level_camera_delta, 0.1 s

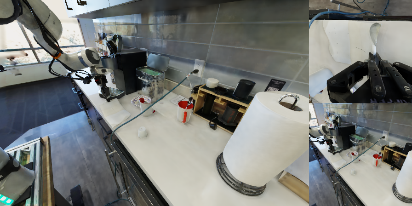R -315 423 687, 30 88 -38, -58 48 66, 9. Camera 487, 1 54 84, 100 -1 0

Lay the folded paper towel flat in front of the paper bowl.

R505516523503500499492
